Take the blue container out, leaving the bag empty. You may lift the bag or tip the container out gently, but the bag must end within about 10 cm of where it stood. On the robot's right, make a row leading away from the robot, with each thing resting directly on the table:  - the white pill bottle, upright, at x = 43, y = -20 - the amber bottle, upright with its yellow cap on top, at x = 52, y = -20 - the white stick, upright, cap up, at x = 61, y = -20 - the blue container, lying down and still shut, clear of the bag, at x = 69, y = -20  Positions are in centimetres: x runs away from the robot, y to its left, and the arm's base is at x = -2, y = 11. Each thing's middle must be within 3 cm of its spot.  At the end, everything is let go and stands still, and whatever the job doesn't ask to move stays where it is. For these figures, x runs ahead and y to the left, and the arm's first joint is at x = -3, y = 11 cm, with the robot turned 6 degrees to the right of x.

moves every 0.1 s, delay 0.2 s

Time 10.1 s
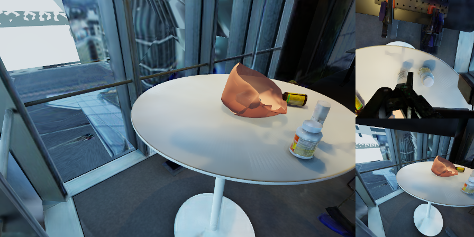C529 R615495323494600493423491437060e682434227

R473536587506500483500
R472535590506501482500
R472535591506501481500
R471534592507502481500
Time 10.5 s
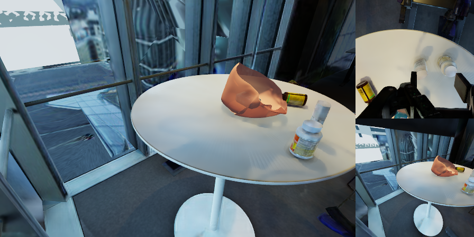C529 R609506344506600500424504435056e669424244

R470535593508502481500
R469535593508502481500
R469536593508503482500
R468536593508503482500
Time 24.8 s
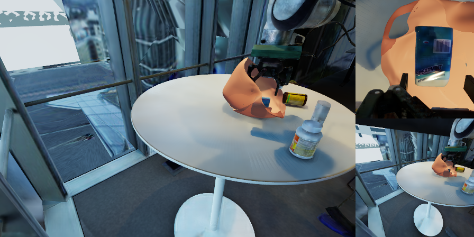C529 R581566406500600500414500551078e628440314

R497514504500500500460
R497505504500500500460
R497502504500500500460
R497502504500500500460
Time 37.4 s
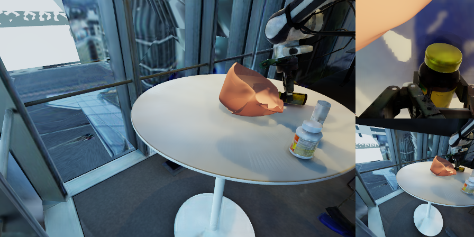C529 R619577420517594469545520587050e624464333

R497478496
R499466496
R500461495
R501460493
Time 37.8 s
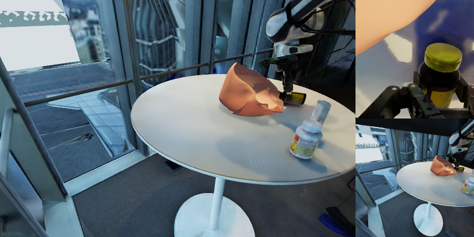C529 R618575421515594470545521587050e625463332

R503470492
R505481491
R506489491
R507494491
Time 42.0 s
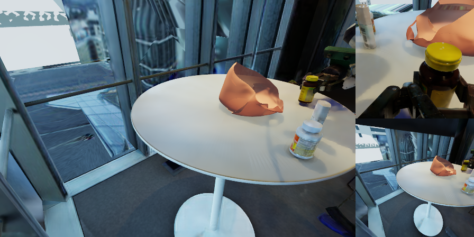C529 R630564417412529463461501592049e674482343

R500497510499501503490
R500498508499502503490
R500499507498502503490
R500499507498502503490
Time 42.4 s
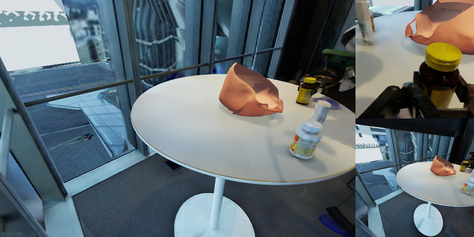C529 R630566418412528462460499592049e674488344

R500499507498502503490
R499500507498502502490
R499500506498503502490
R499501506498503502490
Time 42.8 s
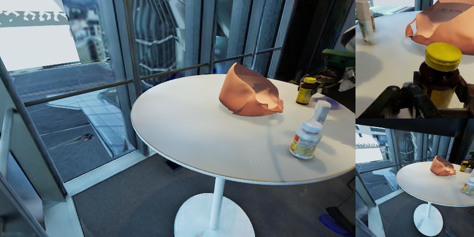C529 R630566418412528462460499592049e674488344

R500501506498503502530
R500501506498502502530
R499501506498502501530
R499500505498502501522
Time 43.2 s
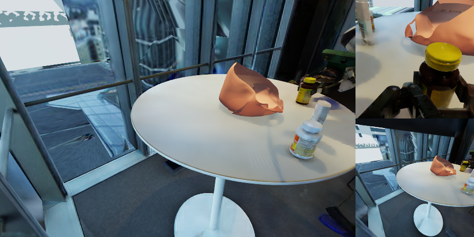C529 R630566418412527462460499592053e674489344

R499498504498502501513
R500498503
R500497502
R500498500
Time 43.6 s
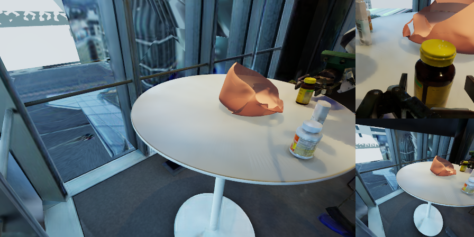C529 R630566420411526463461499592079e675491344

hold
hold
hold
hold
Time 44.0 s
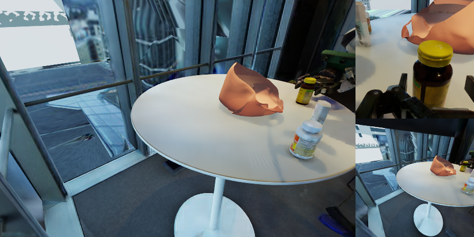C529 R630566420411526463462500593080e675490344

R500488499
R500477499
R498459493502498495500
R495445487505497489500
R487443467508494481500
R481448448511492473500
R474463427515490467490
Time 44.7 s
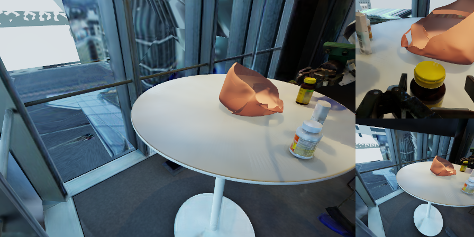C529 R629556421411528463461499592080e673482342

R471474410518489464490
R471489393519488464492
R473505375517488465500
R476523363515488467500
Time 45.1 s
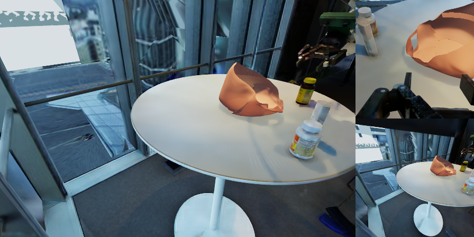C529 R621541416424553463454497589069e663456334

R478533357514489467500
R482536361513491471500
R487534370512492474500
R498527398511493481500
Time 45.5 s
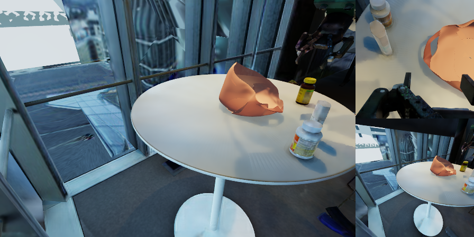C529 R608535396449581470444495583070e651431308

R504514430511495486500
R510504461509497492500
R513501480507498495500
R514501491506498496500
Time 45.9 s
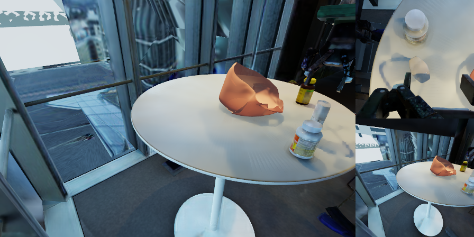C529 R599544363469591473438503579070e649421284

R513502496505498497500
R512503497504498497500
R509502496503498498500
R506500497502498499500
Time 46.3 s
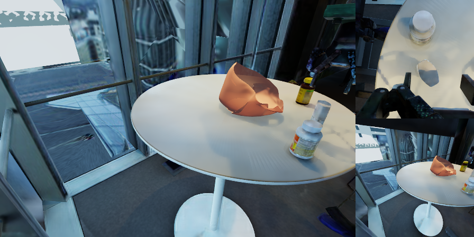C529 R600544360472593476438501579070e650420279

R503499498
hold
hold
hold
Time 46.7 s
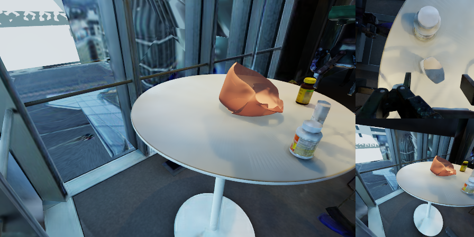C529 R602544359474594478437501578070e650420277

hold
hold
hold
hold
hold
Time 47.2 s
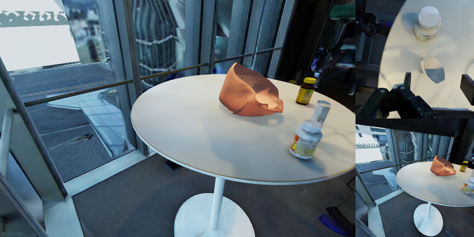C529 R602544359474594478437501578070e650419276

hold
hold
R497494500502495497500
R495487500505490494500
R492486500509482491500
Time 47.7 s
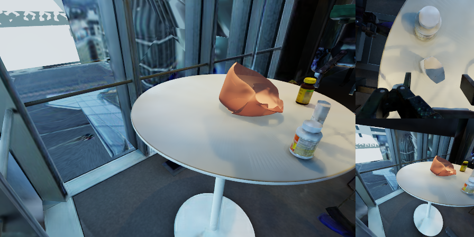C529 R602544359474594478436500577070e650419276

R489486499512476489500
R490504498516470488500
R492522499519467488500
R496545499517471490500
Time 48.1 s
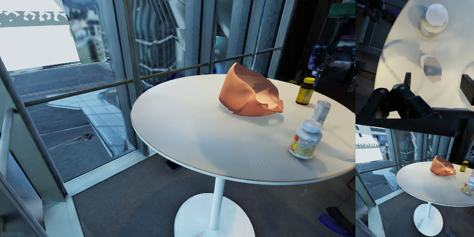C529 R601542359486597482423501564070e650419275

R500560497514476493500
R502560498508485496500
R502554499504492498500
R501538501501497499500
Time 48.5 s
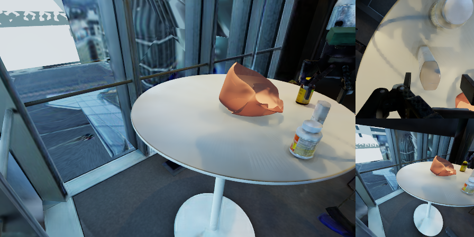C529 R599553359499600497408500540070e647420276

R500526503
R500513504501500500460
R500505504501501500460
R501500504501501500460
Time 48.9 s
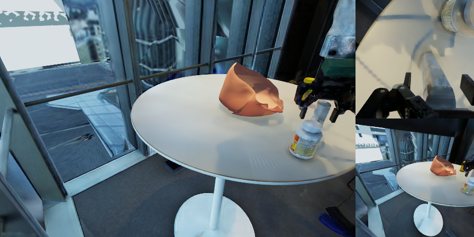C529 R599565358501600499406501535070e644421284

R501499504501501500460
R501499504501501500460
R501499504501501500463
R502493503501501500464
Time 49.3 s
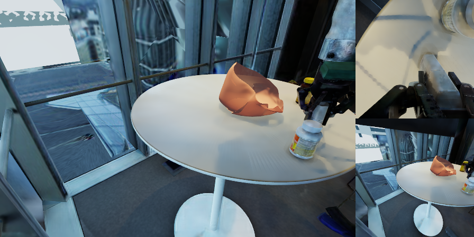C529 R599566358500600499406501535036e644422286

R501488502500501500464
R500476501
R499465500
R500460498
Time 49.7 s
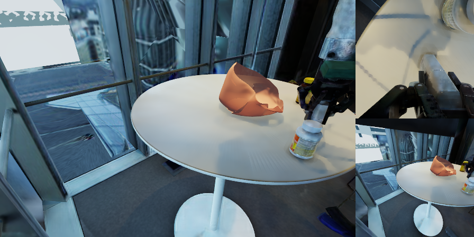C529 R599566360500600500406500535036e644422285

R500460496
R499471494
R499481492
R498490492
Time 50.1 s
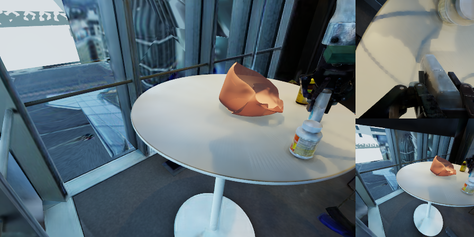C529 R600557361501600501406501535036e646420280

R497494491
R497496491
R497496491
R497495493
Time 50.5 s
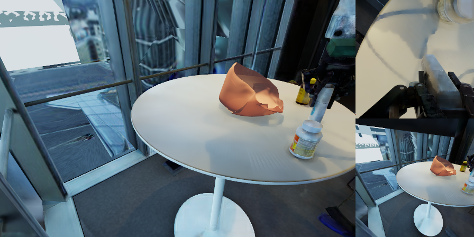C529 R600555361501600501407501535036e647420277

R498495496
R500496499
R500498500
hold
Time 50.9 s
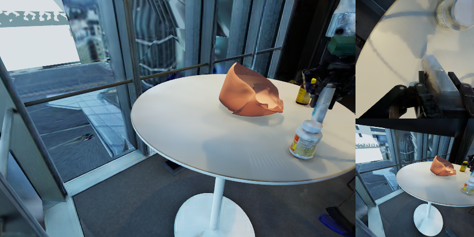C529 R599554359500600499407501535036e647420276

hold
R501502501
R501502501
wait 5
R502496509
R503489517
R508487539500502500490
R511487557500504499490
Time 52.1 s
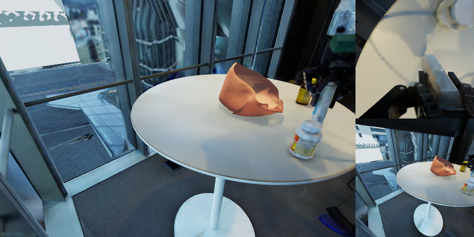C529 R600553360500600499406500535036e647420276

R515493576500512499490
R518500587500520498490
R519508593499529498490
R518513595499535497490
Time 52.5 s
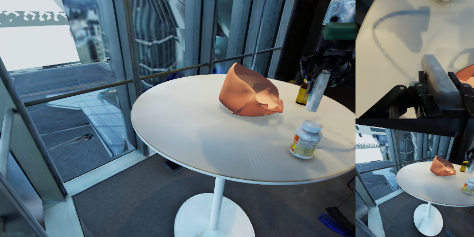C529 R602548371499600500408499540036e647420280

R517516596498539497490
R516517596498542497490
R515519596499544496490
R514521596499545497490
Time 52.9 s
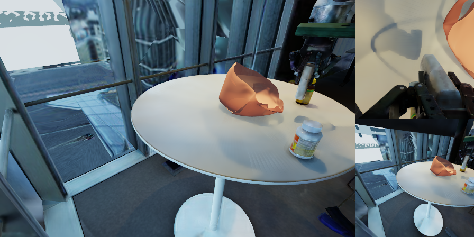C529 R610550399497600500428498569036e645427300

R512523589499542497490
R509525583499538498490
R505526564499531498490
R501527548499524498490
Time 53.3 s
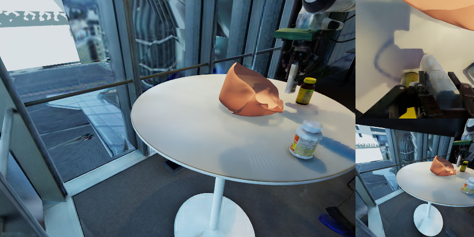C529 R616555423499600500463500593036e642439317

R497523530499516498490
R495519518500510499490
R495511511500506499490
R496506507500504499490
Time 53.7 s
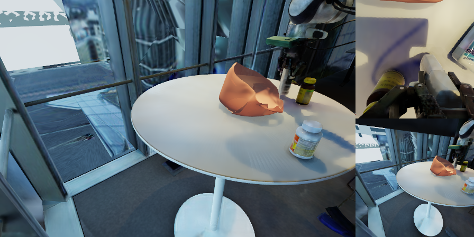C529 R618563436499600499483501599036e640450328

R497502506501503498490
R497502505501503498490
R497502505501503498490
R497502505501503498490
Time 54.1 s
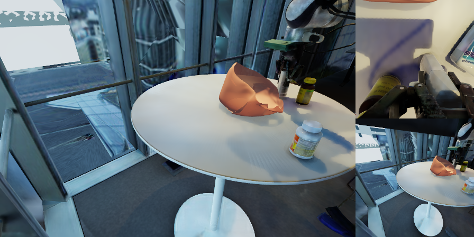C529 R618565437499600499484501599036e639452330

R497502505501503498490
R497502505501503498490
R497503505501503498490
R498503504501503498490
R499502503500502499530
R500501503500501499530
R501500502500501499530
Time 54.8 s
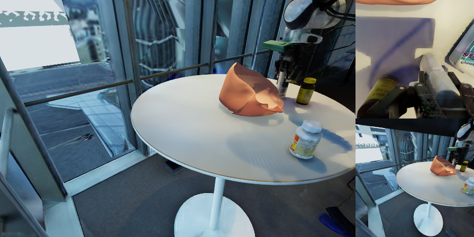C529 R617566438500600499486501599036e639453330

R501500501500501499522
R500501500500501500513
hold
hold
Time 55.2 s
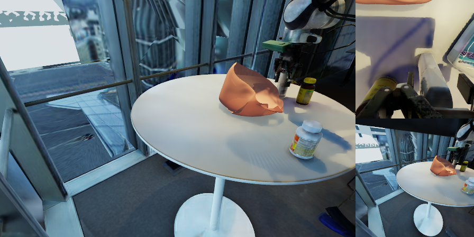C529 R617566438500600499487501599064e638453331

hold
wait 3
R500486500
R500473500
R498449493
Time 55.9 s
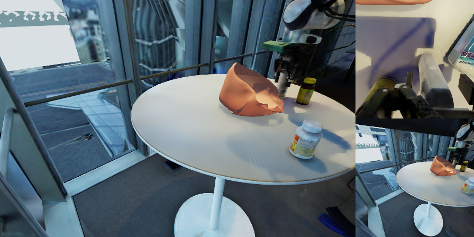C529 R617566438500600499488501599066e638453330

R496430484
R489424461500499500522
R483426441500499500522
R478445418499500499520
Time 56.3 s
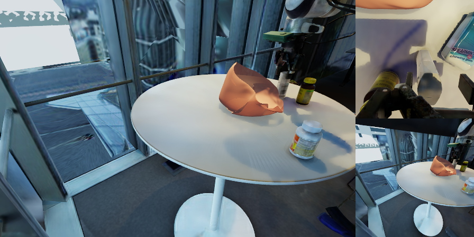C529 R616554439500600500488500599067e638449327

R477463402499500499510
R479482393
R481493391
R483503392
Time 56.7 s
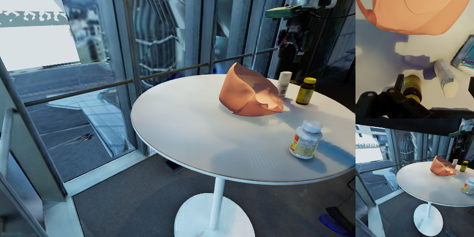C529 R606537421498600498488501599088e639435312

R483508393503499498500
R483512395503498498500
R482514397504498498500
R483516400505498498500
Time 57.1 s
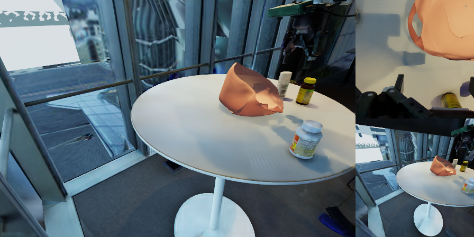C529 R596538393499600496489504599088e641425295

R483518402505499498500
R485519408505499498500
R487519414505499499500
R492516432505499499500
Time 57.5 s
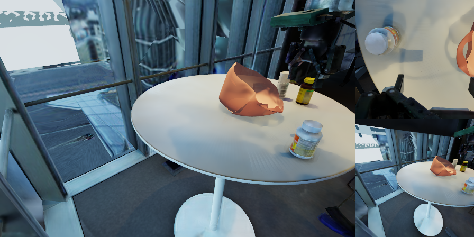C529 R587543365499600495488505599088e645421281

R496512446505499500500
R501507468504499501500
R504503483504499501500
R506500492503500501500
